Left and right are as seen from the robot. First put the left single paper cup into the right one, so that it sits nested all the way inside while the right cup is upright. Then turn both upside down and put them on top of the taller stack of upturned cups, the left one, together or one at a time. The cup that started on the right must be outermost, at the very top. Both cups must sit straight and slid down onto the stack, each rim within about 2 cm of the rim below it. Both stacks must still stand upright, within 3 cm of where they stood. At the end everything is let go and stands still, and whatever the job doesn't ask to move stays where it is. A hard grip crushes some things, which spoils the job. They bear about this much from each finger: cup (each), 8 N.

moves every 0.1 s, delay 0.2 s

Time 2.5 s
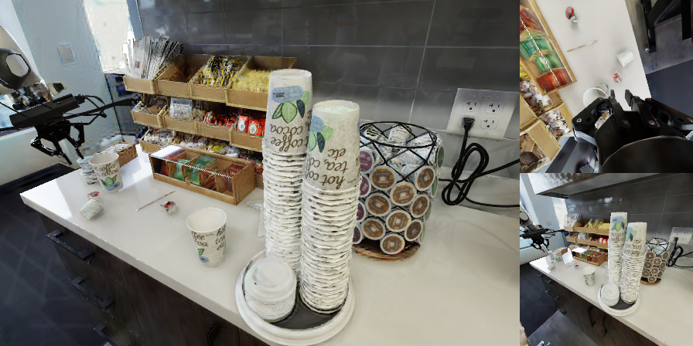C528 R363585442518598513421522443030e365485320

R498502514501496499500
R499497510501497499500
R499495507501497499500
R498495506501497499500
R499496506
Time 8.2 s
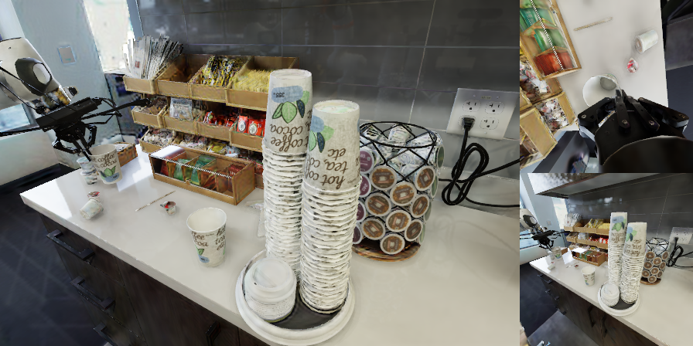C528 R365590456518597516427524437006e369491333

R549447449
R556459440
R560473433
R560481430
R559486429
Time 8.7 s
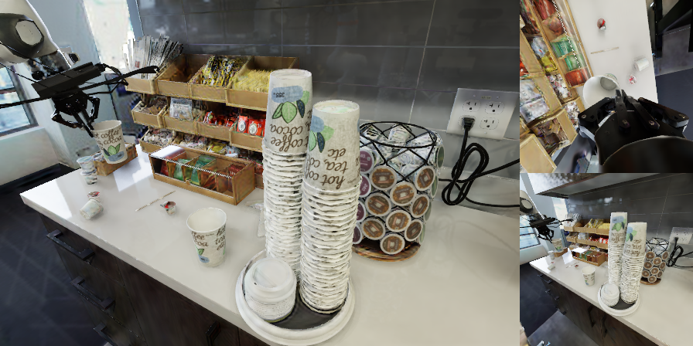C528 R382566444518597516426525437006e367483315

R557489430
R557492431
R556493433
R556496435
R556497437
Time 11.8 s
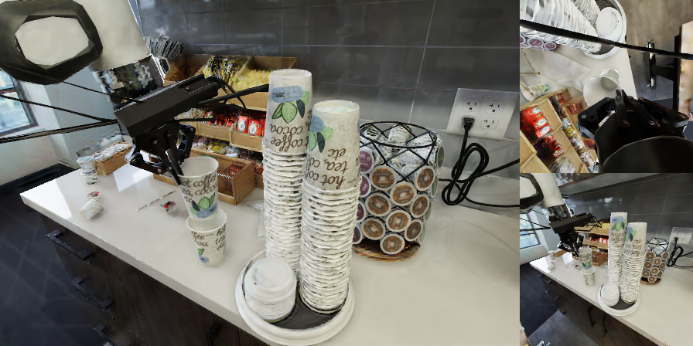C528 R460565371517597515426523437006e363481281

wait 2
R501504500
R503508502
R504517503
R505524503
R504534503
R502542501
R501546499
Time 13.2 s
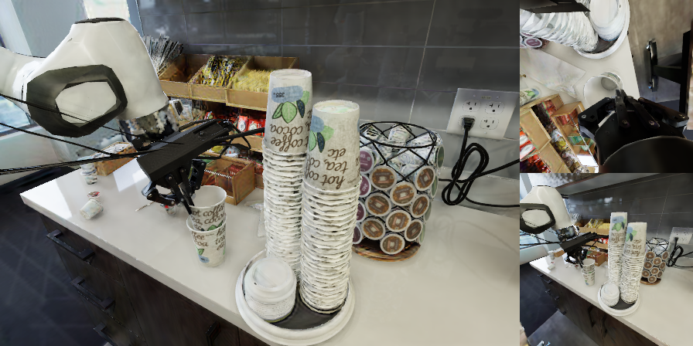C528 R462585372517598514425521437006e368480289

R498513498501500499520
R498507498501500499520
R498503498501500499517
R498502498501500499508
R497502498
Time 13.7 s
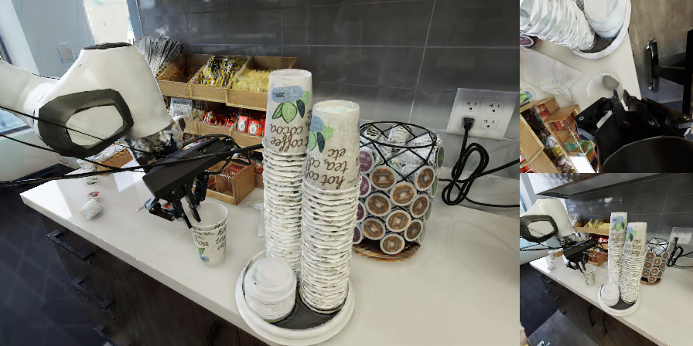C528 R463591372517598513425521437022e371480292

R497501498
R497501498
R497499499
R497498500
R497497500
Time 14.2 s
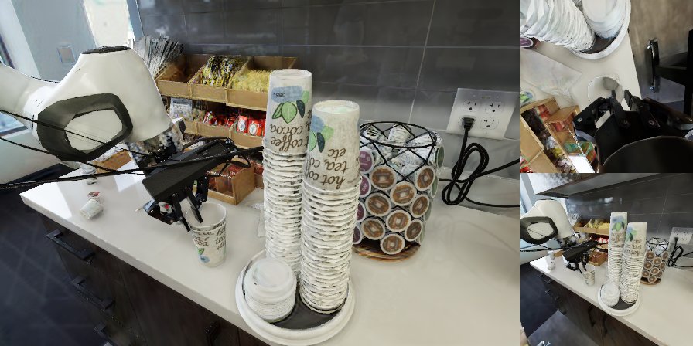C528 R463592372517598514425522438027e371480292

R498497500
R499498499
hold
hold
hold
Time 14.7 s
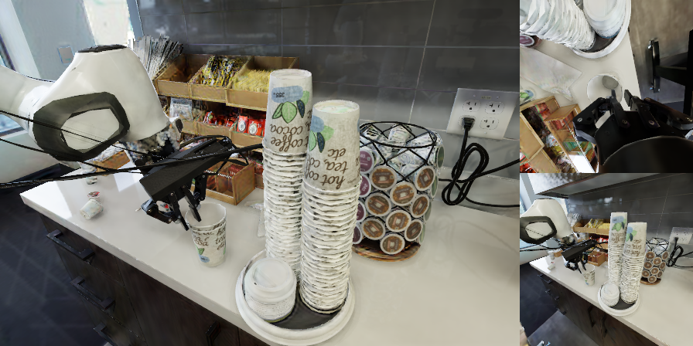C528 R462591372517597515426523437027e370480290

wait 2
R499493499
R497486498
R492473498497499497500
R487461499495497493500
R481460503489493485540
R477463505484489478540
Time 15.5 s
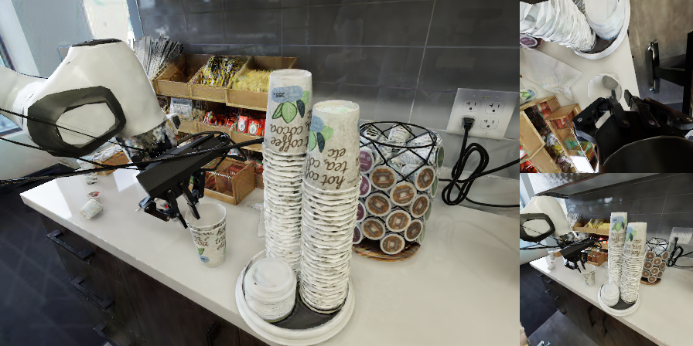C528 R461588371519597514427524436027e368480288

R476478506479487471540
R478492504476486467540
R482507503475485466540
R486516502474485465533
R491525502474485465524
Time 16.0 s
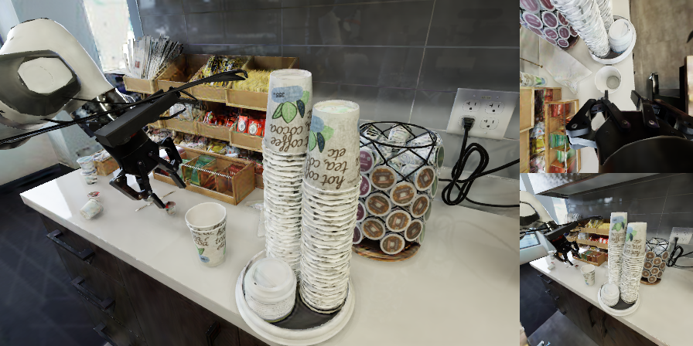C528 R454577375550587499449528419060e359480284

R494532504474485465515
R498541507475485467507
R501549510476486468500
R507556511480488474500
R511561512483490479500
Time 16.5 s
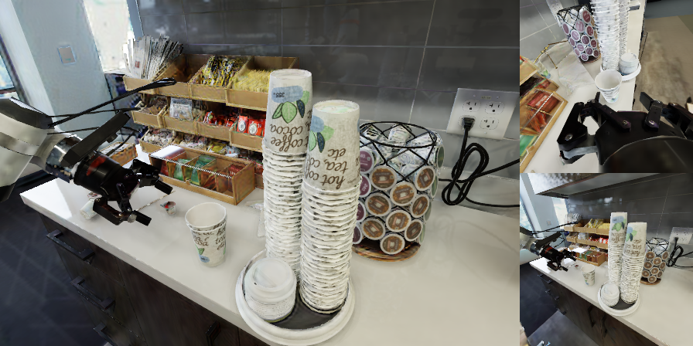C528 R449585375586549490481515403088e358481295

R517558511489494488500
R521553509494498495500
R527541509
R532531506
R536522503500503501500
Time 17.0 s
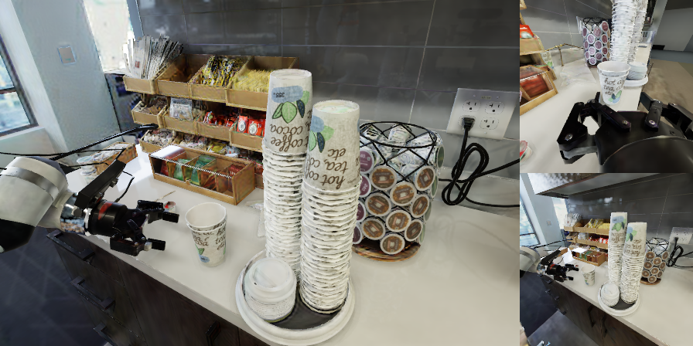C528 R453602376597525496496500400088e375484316

R538517501500503501500
R538515500500503501500
R538514500500502502500
R533514500500502503500
R529514500501502504500
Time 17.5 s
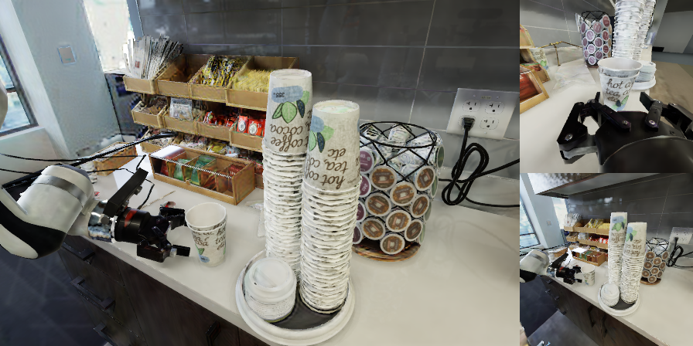C528 R465606377597523495495500400088e384488321

R519514501501502504500
R511513502500501504500
R506513502500501504500
R503513502500501504500
R504512502500501503500
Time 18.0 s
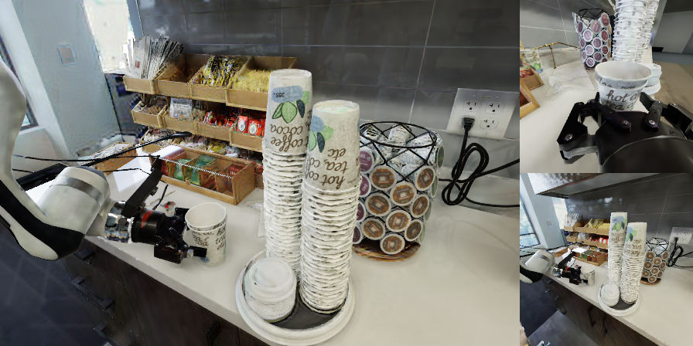C528 R473606376597523495495500400088e388489322

R504512502500501503500
R504511501500501503500
R503508501
R501504501
R499501502
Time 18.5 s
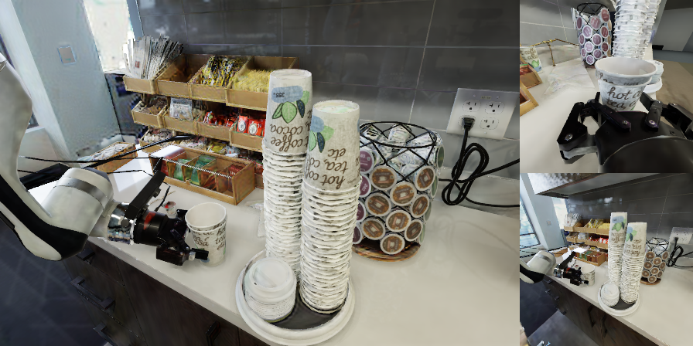C528 R473608376597525494494500400088e389490322

R498499502
R498498501
R499498500
R499498499
R500498498
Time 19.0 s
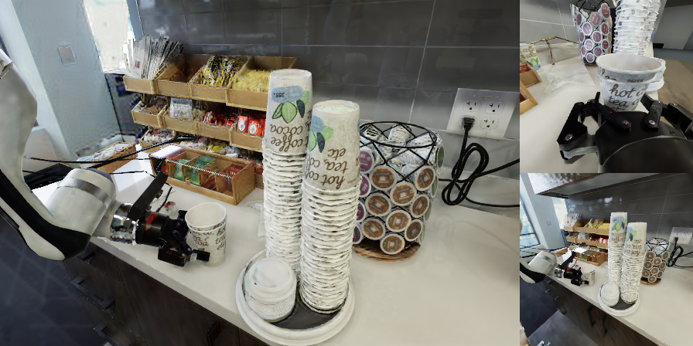C528 R474610377596526494494501400088e390490323

R500498498
R500498498
R499498499
R499498499
R499498499
R499498499
R499498499
R499498499
R499498499
R499498499
R499498499500500499483
R499498499500500500483
R499498499500500500487
hold
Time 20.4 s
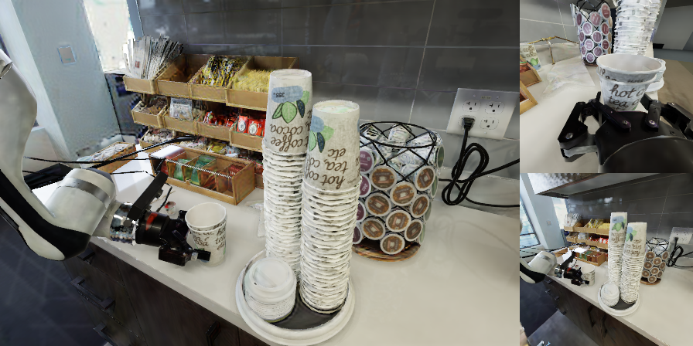C528 R474610377596526494494500400081e390490323

hold
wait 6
R500495500
R500488500
R500476500
R500465500
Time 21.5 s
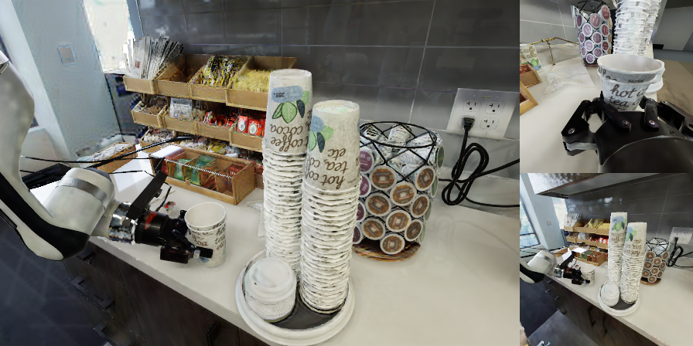C528 R474609377596526494494500400072e390490322

R500450501
R500439501
R502426503505499500500
R504418503510498500500
R506414504519496499500
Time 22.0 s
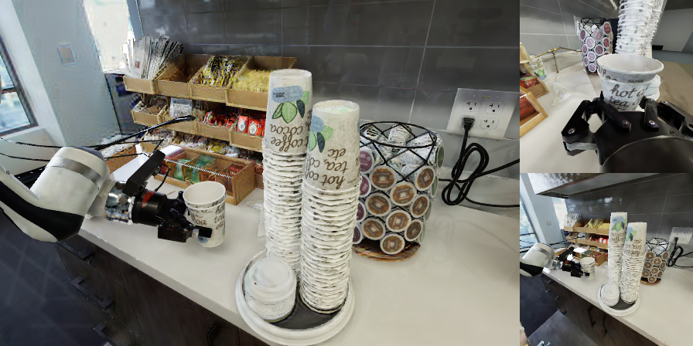C528 R474594379597526494494500400072e380485314

R508414503525495498500
R509422502530494497500
R509431503534494497500
R510441504536493496500
R511448505536493495500
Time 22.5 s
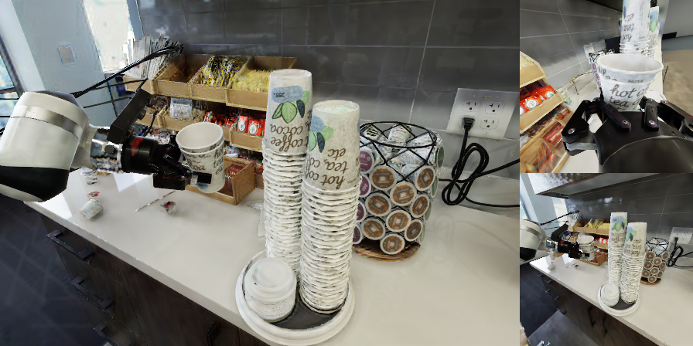C528 R477561384597522506501525403072e362480298

R513453506537494496500
R515455508537496496500
R517454510538497498500
R518453513538498498500
R519452515538498499500
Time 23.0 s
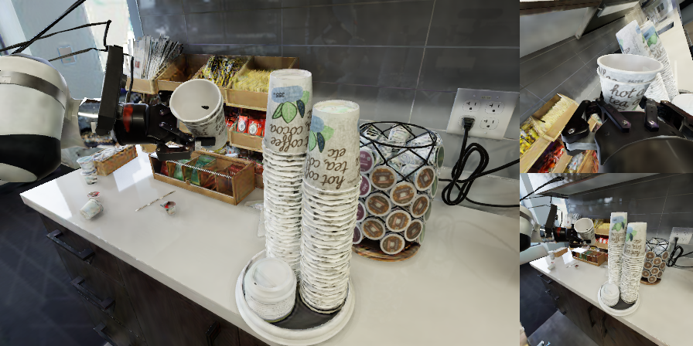C528 R480540385598509520510564423072e354480290

R520452515538498499500
R522454514535498499500
R524456513532498498500
R525459511527499498500
R527463510523499498500
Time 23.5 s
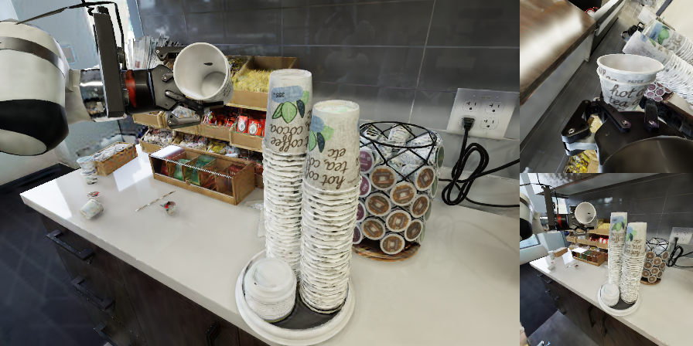C528 R484522388597497523513590458072e354481289

R526472510516499499500
R525480510511499500500
R521491510507499500500
R517499510505499501500
R515504510503498501500
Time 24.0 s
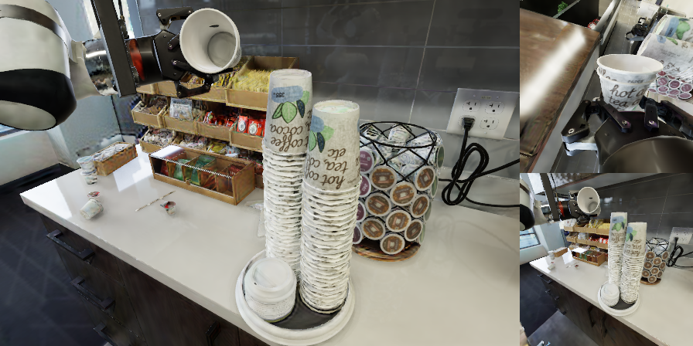C528 R489508388597489521515596478072e356480289

R513505510503498501500
R513505509503498501500
R512504509503498501500
R511504508
R508504506
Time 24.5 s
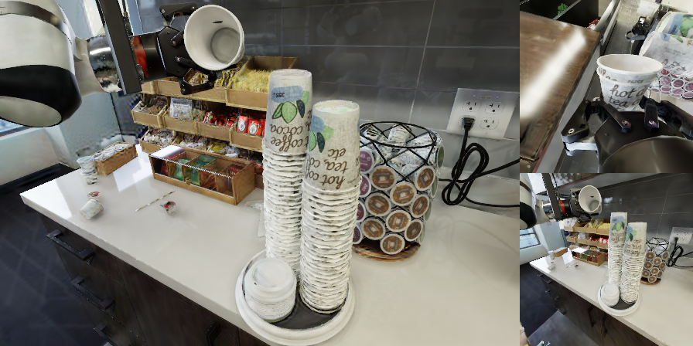C528 R490507389597489521515597481072e357480289

R504502504
R501500502
R499498500
R498498498
R498499498
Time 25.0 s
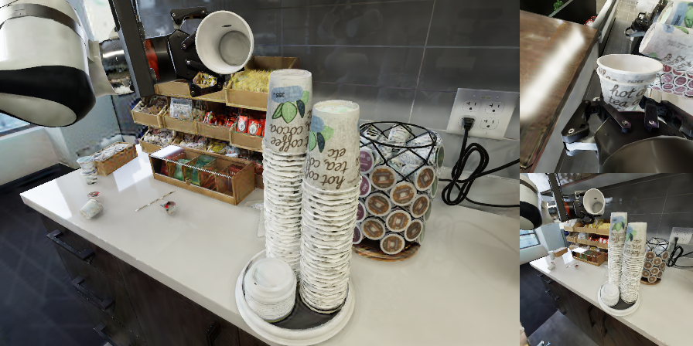C528 R493508391597490522514597482072e360480291

R498499497
R498499497
R498499497
R498499498
R498499498
R498500498
R498501498
R498501498
R498502498
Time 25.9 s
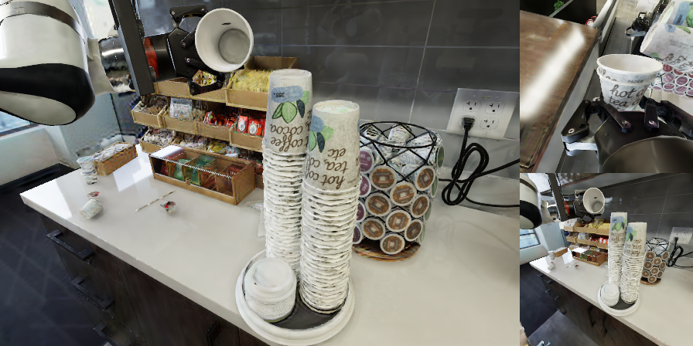C528 R493507391597489522515597483072e360480291

R499501498
hold
hold
hold
hold
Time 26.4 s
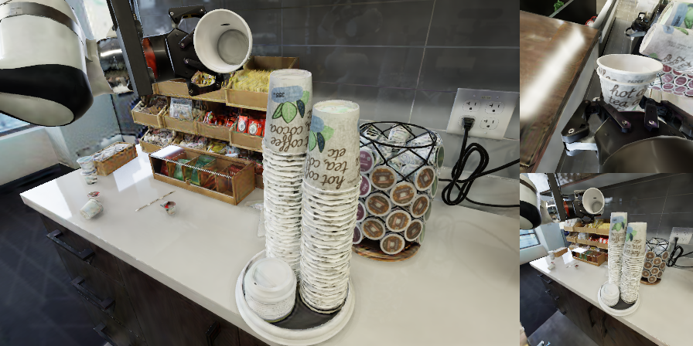C528 R493508391597489522515597482072e360480291

hold
R507500501
R513501503502501500500
R524501505504501500500
R534501508506500500500
R545501510509500499500
R553502512510500499500
R557503511512501499500
R558503510514501499500
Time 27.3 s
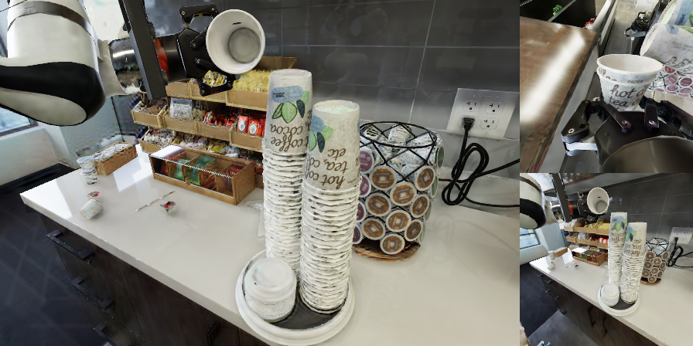C528 R499507390597488521515598487072e364480293

R553500504518501499500
R548498499522501498500
R534491495526501498500
R522486492529500498500
R513483491531500497500
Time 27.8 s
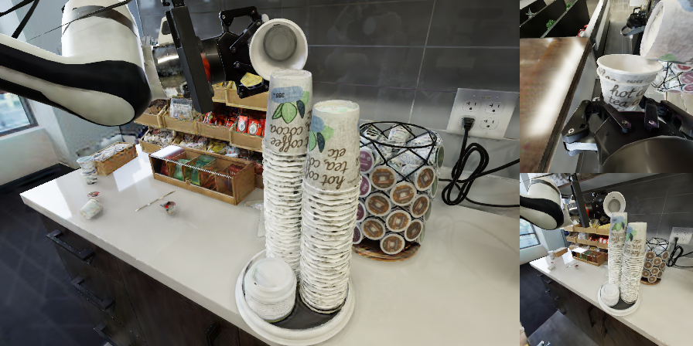C528 R515508389597484518515599506072e374481300

R508482488532500497500
R506484486532501497500
R504485483532501498500
R503487481532501498500
R501489478532501499500
